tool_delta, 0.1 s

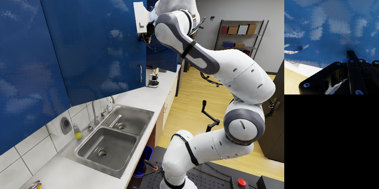R -7 103 798, -44 57 70, -15 -81 57, 0. Camera 969, 0 48 88, 100 0 0

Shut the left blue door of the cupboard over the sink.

R520563571499502501500
